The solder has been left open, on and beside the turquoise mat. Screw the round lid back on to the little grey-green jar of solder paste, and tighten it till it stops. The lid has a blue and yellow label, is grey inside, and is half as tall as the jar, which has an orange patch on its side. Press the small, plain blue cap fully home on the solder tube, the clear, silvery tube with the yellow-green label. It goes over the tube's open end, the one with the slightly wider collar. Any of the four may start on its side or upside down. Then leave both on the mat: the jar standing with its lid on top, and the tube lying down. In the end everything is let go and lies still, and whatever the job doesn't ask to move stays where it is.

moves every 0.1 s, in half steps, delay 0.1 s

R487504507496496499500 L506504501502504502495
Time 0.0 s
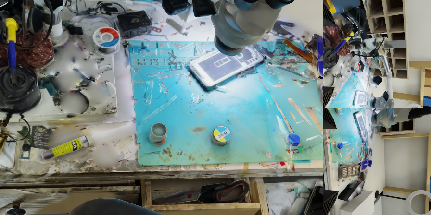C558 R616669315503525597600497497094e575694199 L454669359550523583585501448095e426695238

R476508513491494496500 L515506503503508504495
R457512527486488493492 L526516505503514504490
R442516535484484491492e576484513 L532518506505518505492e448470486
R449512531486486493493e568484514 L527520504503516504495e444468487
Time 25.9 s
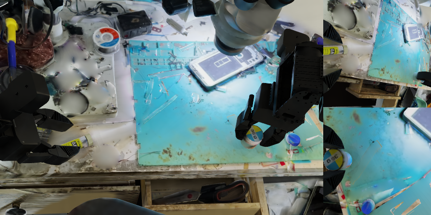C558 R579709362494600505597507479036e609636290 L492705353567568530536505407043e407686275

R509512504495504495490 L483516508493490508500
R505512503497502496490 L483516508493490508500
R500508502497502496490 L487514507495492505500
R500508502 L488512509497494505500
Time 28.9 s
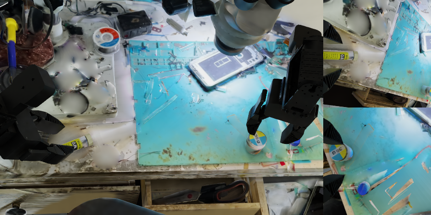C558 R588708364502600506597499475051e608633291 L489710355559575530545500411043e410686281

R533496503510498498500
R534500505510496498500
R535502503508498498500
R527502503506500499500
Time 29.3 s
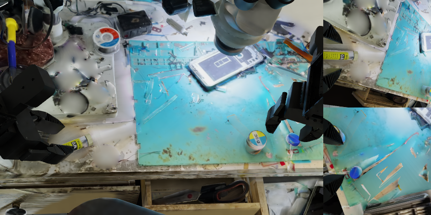C558 R596707366504599513597500476051e613632287 L489710355559575530545500411043e410686281

R521502502506498499500
R516502501
R514502499502500500500
R512502500504500499500
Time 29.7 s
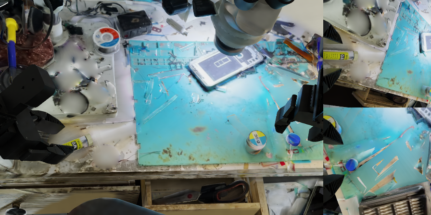C558 R600707366504598517597500477052e615632285 L489710355559575530545500411043e410686281

R514504499
R512504500504500499500
R515502501
R510502500
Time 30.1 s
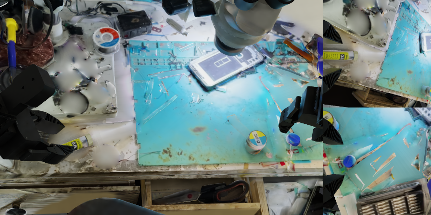C558 R603707367505598520597500477052e617632283 L489710355559575530545500411043e410686281

R504502499
hold
hold
R502512502 L505508503502502500500
R503522504 L509516506
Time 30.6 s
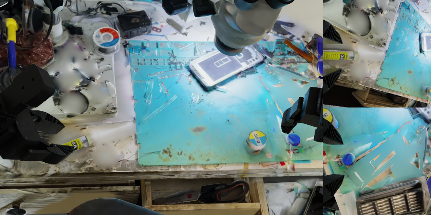C558 R604707367505598520597500477052e617633283 L489710355559575530545500411043e410686281

R503536505 L516528507498504500500
R504544509 L524532509
R504542507 L522528510
R505536503 L522522506
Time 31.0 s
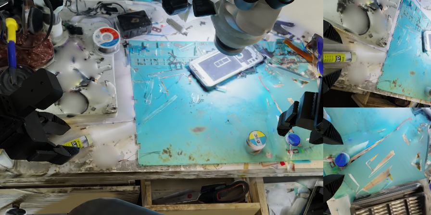C558 R604714369505598521597500477052e615635285 L492715357559576529544500410043e411687281

R506526501 L515514505
R504518499 L511508504
R502508500500500500460 L507502503502502500460
R502506498500500500460 L504500501502502500460
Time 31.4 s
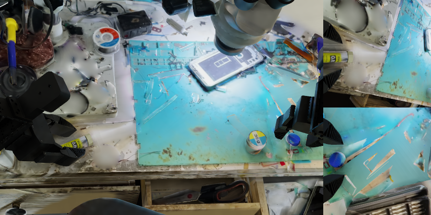C558 R604718369505598520597500477047e614636286 L494718358559575529544500410038e413688281

R504504497500500500460 L502500500500500500467
R504504497500500500473 L502502498500500500482
R504504497500500498473 L502502498500500500482
R504504497500500498473 L502502498498500500482
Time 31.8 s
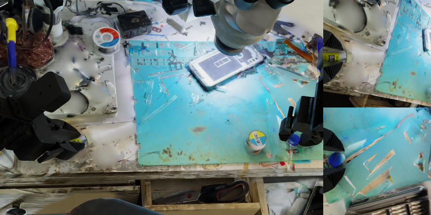C558 R604718369504598521597500477029e614636285 L494718358559575529543501410019e413688281

R501492496 L504492497
R499480494 L505482495
R478460492502498512490 L517468494503504493490
R460442494504496520490 L526458497504508489490
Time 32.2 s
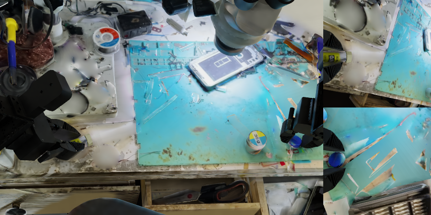C558 R603716368504598520597501478029e615636284 L495716357559575529543500410019e413688282

R449444492505496523490 L533462499503510487490
R437454491506494527490 L537466502505512485490
R447466491503494524490e511510485 L531474502503510487490
R447472491503494524490e508514488 L531478504503510485490
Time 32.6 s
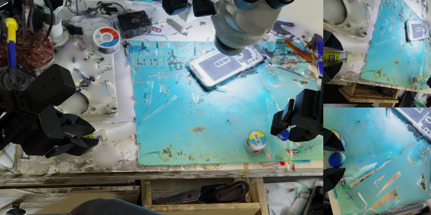C558 R593707366486596523596518481029e619634281 L502709357568569525536498407019e414689283

R437470491504494530490 L540474504504514481490
R445470491503496526490 L533480503505512485490
R445472493503496526490 L533482503503512485490
R435470491506494529490 L543480499504516481490
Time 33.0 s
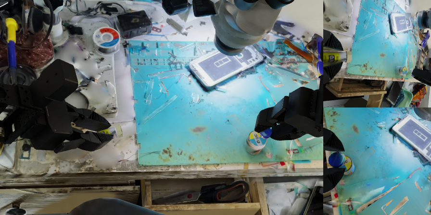C558 R581701364467592524592537485029e621637278 L509705357577560521528498404019e416690282

R447474491505494523490 L535482503505512483490
R445474493503494524490 L535482501503512483490
R435470491504494530490 L543478501502514481490
R445474491503496526490 L537482502503512485490
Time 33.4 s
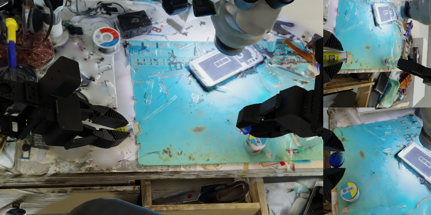C558 R569696362449583524583554490029e622639276 L517701357586549514518497402019e419692283

R447474491503496524490 L535482503503512485490
R439470492504494528490 L539478502505514483490
R445474491503494526490 L535480503503512485490
R454478493502496520490 L529484502503510487490
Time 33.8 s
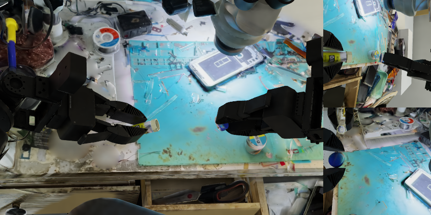C558 R558691360434571524572569494029e622642275 L525697358592538507508498400019e423693284

R460480494504496518490e494524499 L525486501504508489490
R464480495503496516490e494524499 L520490500502508491490
R473486496502498512490 L516488501500506492490
R475486497502498510490 L513490501501504494490
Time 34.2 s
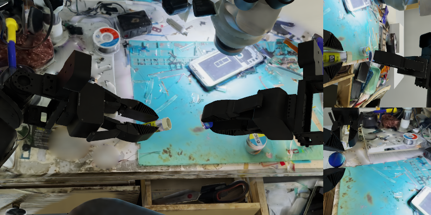C558 R551688359426563523564577496029e621646275 L529695358595531502502500400019e426694286

R481490498502498508490 L510492500501504496490
R485490499501498506490 L508492500501504496490
R488490500501498506490 L508492500
R485490499501498506490 L508494500501504496490
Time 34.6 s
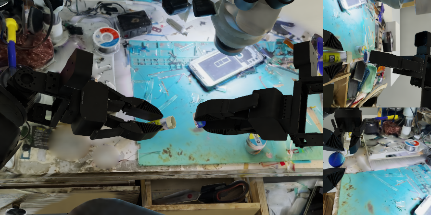C558 R547687358422558523560580498029e621647274 L531694358596529500500500400019e428694287

R488494500501500506490 L510492500501504496490
R487492499501500506490 L508494500
R489492498 L506492499502502498490
R494492501 L504496499
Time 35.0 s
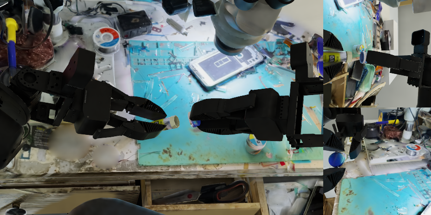C558 R545686358420556523557582498029e620648274 L532694358596527499499500400019e429694287

R498494500 L502496500
R500496502 L502496500
R498496502 L502496500
R498494502
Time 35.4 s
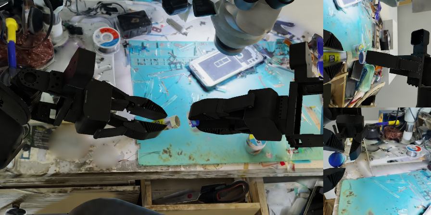C558 R545686358420555523557582498029e620648274 L533693358596526499498501400019e429694287

R498496500
hold
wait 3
R490504502
R478510503
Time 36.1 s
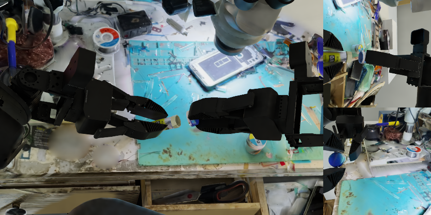C558 R544685358420555523556583498029e620649274 L533693358596526498498501400019e429694288

R467520499
R465526497
R477520497
R475516497
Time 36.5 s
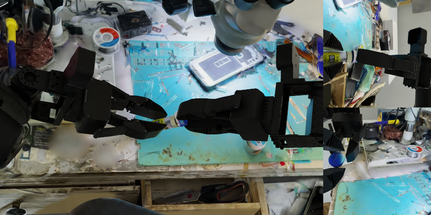C558 R539688359420556523557582498029e619651275 L533693358596526499498501400019e429694288

R477514499
R473514497 L501498496
R473512496 L505494493
R474510493 L507492492
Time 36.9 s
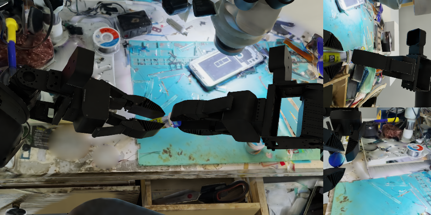C558 R537690360421556524557582498029e618652275 L532694359596528500500500400019e429694288

R474510491 L508490490
R474510491 L508490490
R471510490499496504490 L510488490
R469510490499494504490 L510486488501504496490
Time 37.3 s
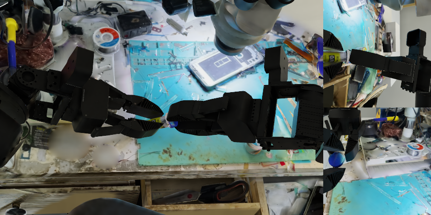C558 R536692360421556525557582498029e617653276 L531695360596528500500500400019e429694288

R469508488498494502490 L512484487501504494490
R473506487 L514482487501504494490
R474506485499494504490 L515482485501506494490
R474506485499494504490 L515482485501506494490
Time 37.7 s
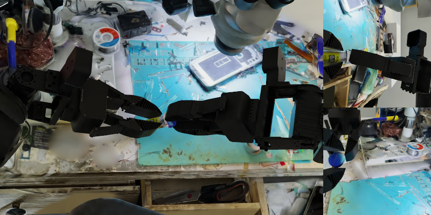C558 R536692360421556525557582498029e617653276 L531696360596529501501500400019e429694287

R474504485498496502490 L515480485503506493490
R475504487 L516480487503504493490
R474504485499494504490 L515480485503504493490
R474504485497494505490 L517480484501506494490
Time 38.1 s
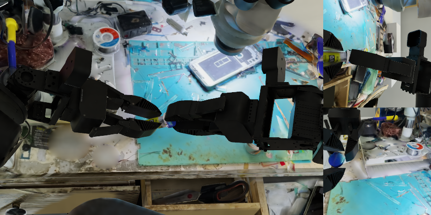C558 R536693360421556526558582498029e617653276 L530696360596529501501500400019e429694287

R475502487497494505490 L516478487501506494490
R475502487499494504490 L516478487501506494490
R474502485498494502490 L517480484503504493490
R474504485498494502490 L517480484503504493490
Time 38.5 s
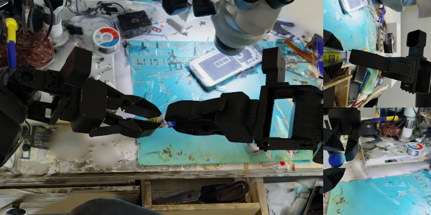C558 R535693361421556525557582498029e617653276 L530696360596529501501500400019e429694287

R474502485499494504490 L517478484501506494490
R474502485499494504490 L515478485501506496490
R474502485499494504490 L515478485503506495490
R474502485499494504490 L517478484503506493490
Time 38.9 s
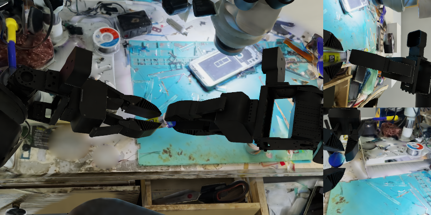C558 R535693361421556525557582498029e617653276 L530696360596529501501499400019e429694287

R474502485498494502490 L517480484503506493490
R474504485496494503490 L517480484503506493490
R497490484496494503490 L517480484503506493490
R517476484499494504490 L517480484501506494490
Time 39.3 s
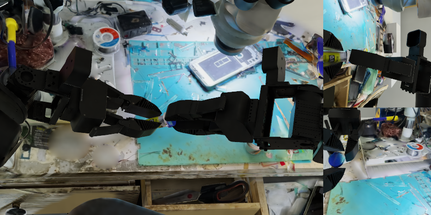C558 R536692360421556525557582498029e617653276 L531696360596528500500500400019e429694287

R512482487498496502516 L514484487
R501492496498500502516 L505492495
R498498498500500502513
R500502498500500500506 L496504503
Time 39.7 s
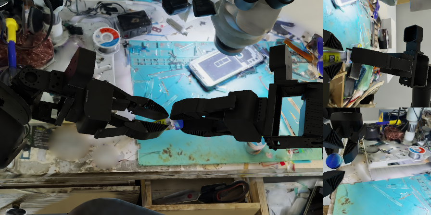C558 R537689359419555523556583499040e618651276 L533693357597525497497501400019e430694288

R509500496 L493508504501498504490
R515496493 L489514504
R534488485 L496526509499496515490
R547478478 L505536515497492523490
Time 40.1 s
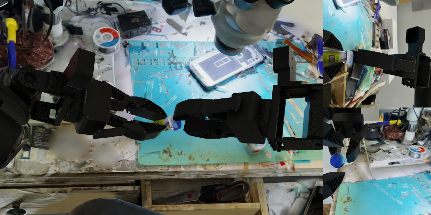C558 R539688357419555523556583499044e620651274 L532695358596528498498501400019e429694288

R560476473 L522528518499494527490
R559480467 L532526518500494529490
R549484471 L530518514501496524490
R547484470 L533520513499496527490
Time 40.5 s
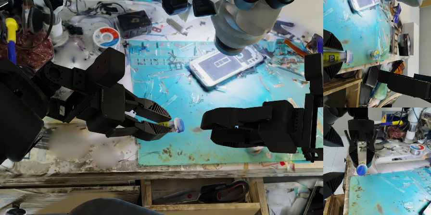C558 R551684351420555523556583498044e625648268 L536702361589546502503499400019e432691295

R550484465 L537528521498492531490
R538490478 L530516514500496520490
R521494485 L525518513500496520490
R514494487 L524528517499492527490
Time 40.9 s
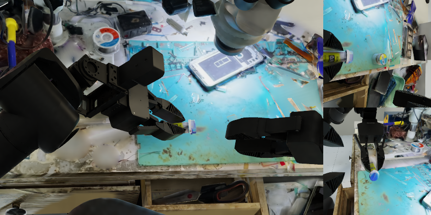C558 R559682346420555523556583499044e629645262 L542707364579562505507499400019e439687305

R516496490 L529518512501496522490
R507498494 L519518510501498514490
L510520510500498510490
L506522507498496509490
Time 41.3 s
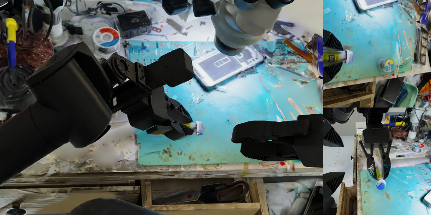C558 R561681345420555523556583499044e630644261 L547711366569572507510500400019e446683311

L506516507499496506490
L503512505501498506490
L501508506
L499508504
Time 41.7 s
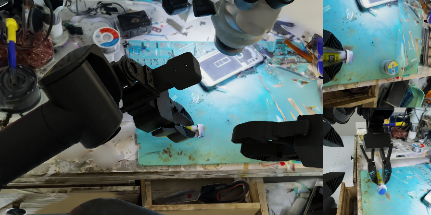C558 R561681344419555523556583499044e630644261 L548714367566575507511500401019e448683312

L499512504
L498516502
L498514500e495496503
L498508500e495494505
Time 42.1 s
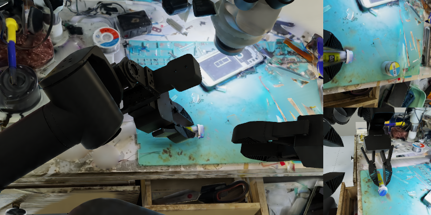C558 R562681344419555523556583499044e630644261 L548716367566575508511500401019e448683312

Re502490502 L495502505
Re502490502 L497502505
L497502505
hold
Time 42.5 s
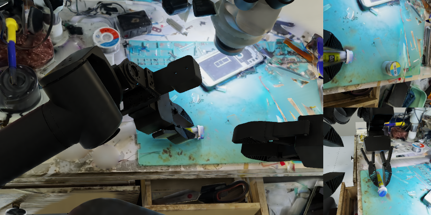C558 R562681344419555523556583499044e630643260 L548716367566575508511500401019e448682312

hold
hold
L498502500498500500516
L498502500498500500516
L498500500500500500514
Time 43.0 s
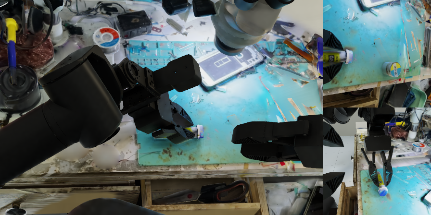C558 R562681344419555523556583499044e630643261 L548717368566575508512500401024e448682312

L502496498500500500506
L500488498500500500511
L500478498500500500510
L493454497500500500509
